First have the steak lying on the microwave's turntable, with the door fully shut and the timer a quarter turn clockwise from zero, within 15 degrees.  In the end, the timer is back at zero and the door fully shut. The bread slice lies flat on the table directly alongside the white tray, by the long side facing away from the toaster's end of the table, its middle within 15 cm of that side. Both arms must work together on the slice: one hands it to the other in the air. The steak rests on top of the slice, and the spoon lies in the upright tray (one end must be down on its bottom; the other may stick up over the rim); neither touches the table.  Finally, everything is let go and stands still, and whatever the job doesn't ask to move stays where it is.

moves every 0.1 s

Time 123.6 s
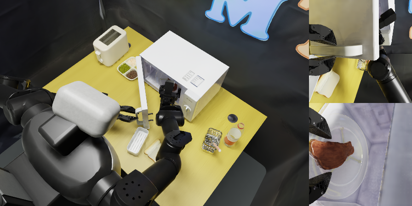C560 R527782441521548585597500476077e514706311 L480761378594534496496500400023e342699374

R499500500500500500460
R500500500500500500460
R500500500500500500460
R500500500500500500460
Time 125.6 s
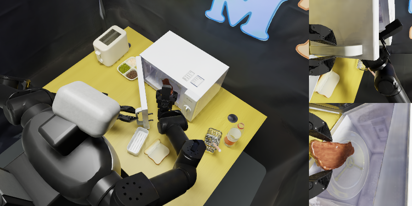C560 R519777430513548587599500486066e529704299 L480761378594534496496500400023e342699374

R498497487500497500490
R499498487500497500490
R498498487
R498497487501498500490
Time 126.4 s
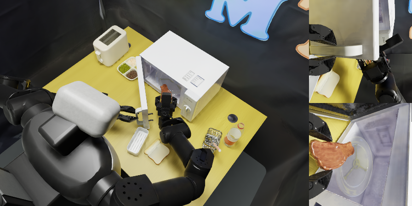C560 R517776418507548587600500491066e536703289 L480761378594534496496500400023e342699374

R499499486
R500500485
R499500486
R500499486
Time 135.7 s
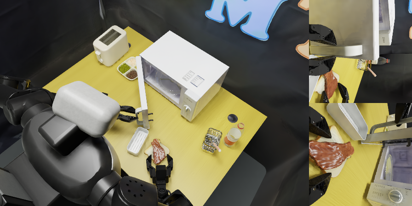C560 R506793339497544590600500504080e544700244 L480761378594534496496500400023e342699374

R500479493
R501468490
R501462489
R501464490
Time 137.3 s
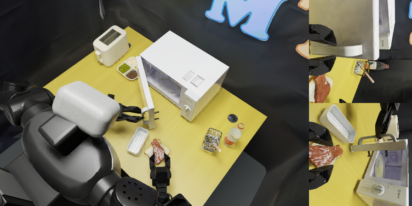C560 R506775332497543590600500504044e546685231 L489761379594534504504499400024e347707371

L515500503500496500490
L515500504500496500490
L515500504500496500490
L515500504501495500490
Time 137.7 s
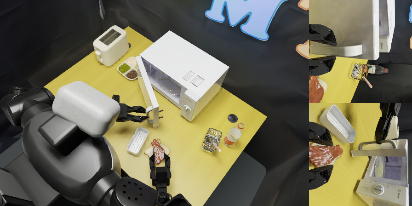C560 R506775332497543590600500504044e546685231 L495761379594534509510499400024e351713369

L514500504501496500490
L514500505500496500490
L515500505500496500490
L515500506500496500490
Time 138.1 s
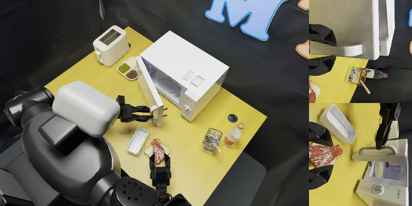C560 R506775332497543590600500504044e546685231 L500761381593534514515499401024e356718367

L514500506501496500490
L514500506501496500490
L514500506500496500490
L514500507500496500490
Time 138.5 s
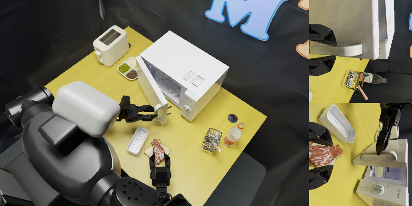C560 R506775332497543590600500504044e546685231 L506761383592534519520499402024e361722365

L514500507501496500490
L514500507501496500490
L514500508500495500490
L514500508500495500490
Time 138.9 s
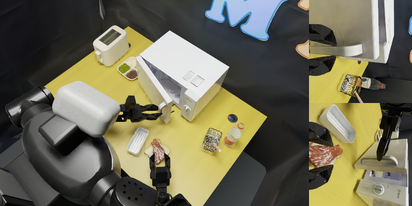C560 R506775332497543590600500504044e546685231 L511761385591534524526499403024e367726364

L513500508501496500490
L513500508501496500490
L513500509501496500490
L513500509500496500490
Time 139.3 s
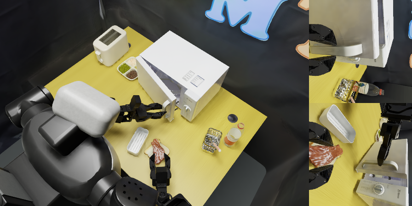C560 R506775332497543590600500504044e546685231 L517761387589534529531499405024e373729362

L513500509500496500490e516508492
L512500509501496500490e516508492
L512500509501496500490
L511500509500496500490
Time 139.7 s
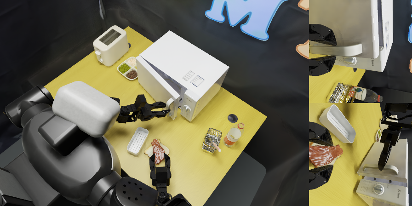C560 R506775332497543590600500504044e546685231 L522761390588534533536499407024e380732360

L510500509500496500490
L507500507
L507500507501498500490
L507500507501497500490
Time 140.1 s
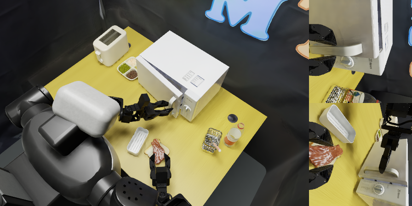C560 R506775332497543590600500504044e546685231 L525761392587534536539499408024e384733359

L507500507501497501490
L506500507
L505500506500498500490
L504500506
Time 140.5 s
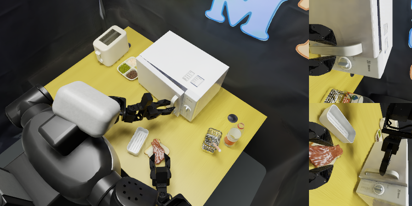C560 R506775332497543590600500504044e546685231 L528761394586534538541499409024e387733359

L504500506500498500490
L503500505
L503500505501498500490
L503500505
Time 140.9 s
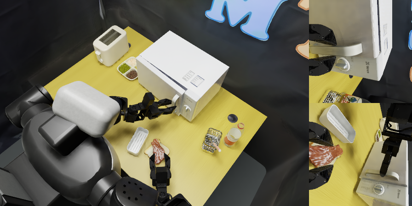C560 R506775332497543590600500504044e546685231 L529761396585534540543499410024e389734358

L503500505501498500490
L502500504
L502500504500498501490
L502500504
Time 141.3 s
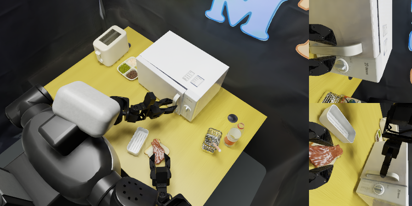C560 R506775332497543590600500504044e546685231 L530761396584534542544499410024e391734358

L502500504e503498507
L503500505501499500490e503498508
L502500504
L502500504501499500490
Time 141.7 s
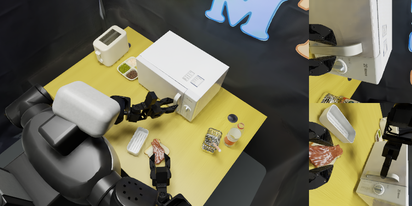C560 R506775332497543590600500504044e546685231 L532761397584534542545499411024e392733360

L502500504500498500490
L502500504
L501500504
L500500500
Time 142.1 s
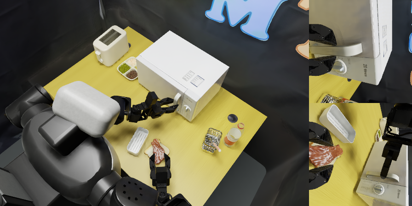C560 R506775332497543590600500504044e546685231 L532761398583534543546499411024e393734359

L500500500
L497500498
L497500497
L497500498
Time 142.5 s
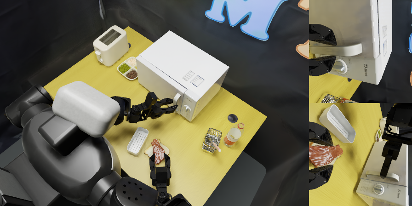C560 R506775332497543590600500504044e546685231 L531761397583534544547499412024e392734359

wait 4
L500500500
L500500501
L501500501
L501500502
L501500502
L501500502
L502500503e501498508
L502500503e502497508
L501500503
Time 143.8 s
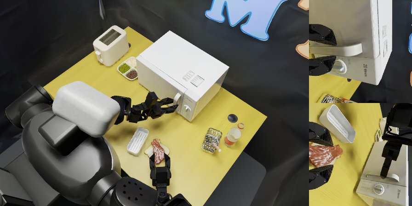C560 R506775332497543590600500504044e546685231 L532761398583534544547499412024e393733361

L501500503
L501500503
L501500503
L500500500
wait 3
L500500500500500500522
L500500500500500500522
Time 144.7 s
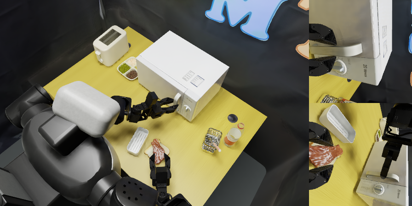C560 R506775332497543590600500504044e546685231 L532761398583534544547500412031e393733361

L500500500500500500519
L502500497499501500508
L502500497
L502499497
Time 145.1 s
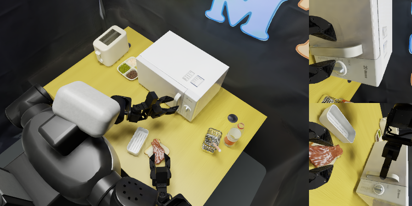C560 R506775332497543590600500504044e546685231 L531761398583535544547500412044e393733361

L501499498
L501499498
hold
hold
L489490494
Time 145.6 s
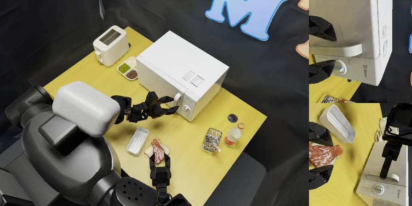C560 R506775332497543590600500504044e546685231 L531760397583535544547499412044e392733361

L478481490
L472477494
L472476497501501501500
L469472506500501503500
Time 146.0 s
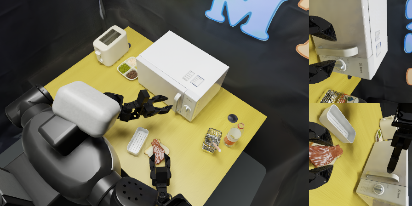C560 R506775332497543590600500504044e546685231 L521751394583537542545499411044e383731363

L466467513499500504500
L463461519499500505500
L461459519499500505500
L460456523499500504500
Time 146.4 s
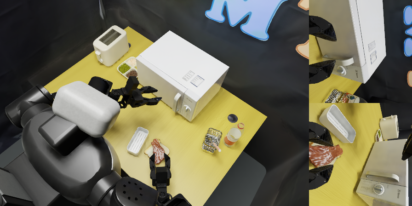C560 R506775332497543590600500504044e546685231 L506738398581545538543498410044e377727368

L461458523499500504500e498495510
L466462524501499504500e503495511
L472465520500498502500
L484480514
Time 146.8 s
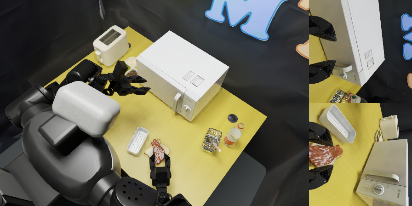C560 R506775332497543590600500504044e546685231 L494725404578550536543499410044e377725373

L495491510e497495507
L499500502e496496504
L499501502
L499501502
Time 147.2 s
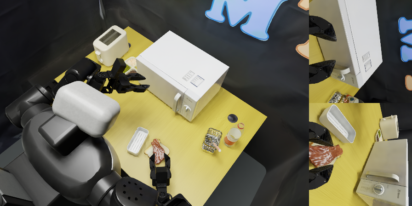C560 R506775332497543590600500504044e546685231 L493723406578550537543499410044e376724374

L499501501
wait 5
R500501501500499499500e501499501
R501502506499497497500e503498504
R502504511497493494500e506495509
R505504517496490491500e509491514
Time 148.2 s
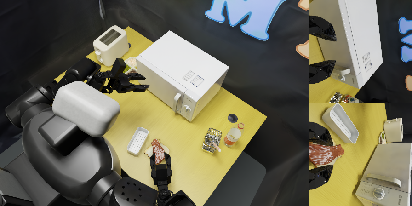C560 R507777335493547588599494511044e548683233 L493723406578550538544500410044e376724374

R509504520495488489500e510487517
R515504522493487486500e511483520
R523504521491486484500e512478521
R532501519490486482500e512473522
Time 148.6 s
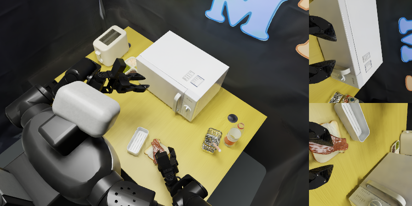C560 R514781341488560579592477531044e552676241 L493723406578550538544500410044e376724374

R543498515489488480500e511469521
R551493511487489479500e509465520
R560487506486491478500e506461517
R567479501486494478500e504459514
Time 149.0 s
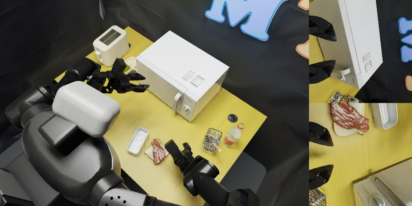C560 R536779342499578562577461551044e555663248 L493723406578550538544500410044e376724374

R570473496486498479500e501459510
R570467492487500480500e498461507
R565463489488502482500e496463504
R558463486489503484500e495467502
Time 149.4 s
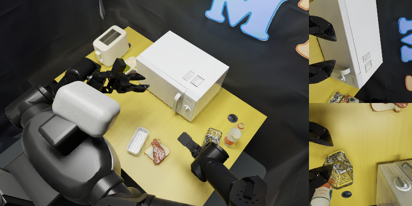C560 R564768337522586545565453559044e555648251 L493723406578550538544500410044e376724374

R546465487491503488500e494473501
R534472489494503491500e495480499
R520482494497502494500e497488500
R506493497e499495500
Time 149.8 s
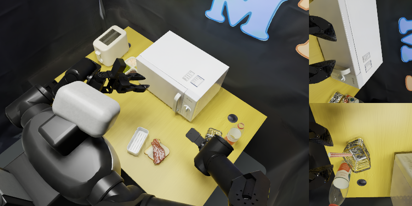C560 R576758333533586538562450560044e553641251 L493723406578550538544500410044e376724374

hold
hold
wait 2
R502505501
R503509504
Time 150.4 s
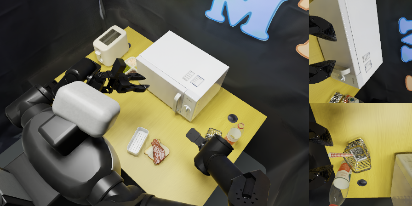C560 R576759333533587537562450561044e553641251 L493723406578550538544500410044e376724374

R504511505
R504510505
R503509504
R503507504501501500500
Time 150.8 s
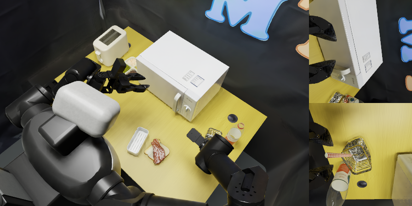C560 R578763335533587537562450560044e554643255 L493723406578550538544500410044e376724374

R502507504
R502507504
R502506504
R502505503
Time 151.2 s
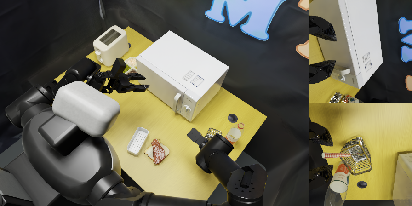C560 R578765336534586537563450560044e554645256 L493723406578550538544500410044e376724374

R502505503
R502504503
R502504503
R502504503
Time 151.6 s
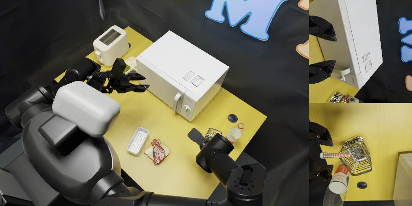C560 R579767336534586537563450560044e555646258 L493723406578550538544500410044e376724374

R501504503
R501503503
R501503503
R502504503
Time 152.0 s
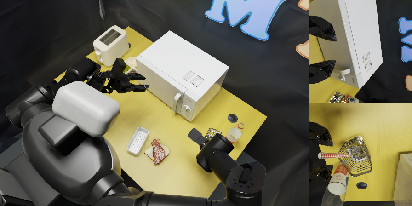C560 R579768337534586537563450560044e555646259 L493723406578550538544500410044e376724374

R502504503
R502504503
R501504504500501501500
R501503503
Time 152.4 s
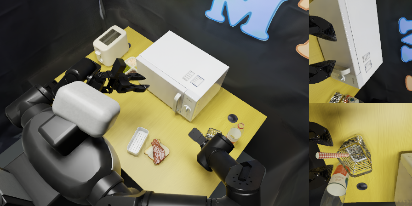C560 R580770338533587537563450559044e555647260 L493723406578550538544500410044e376724374

R500501502
hold
hold
hold
R500501501500500500460
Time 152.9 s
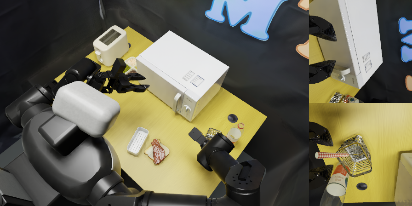C560 R580770338533587537564451559039e555648260 L493723406578550538544500410044e376724374

R500500501500500500460
R500500501500500500466
R500500501501500500486
R501500500500500500487
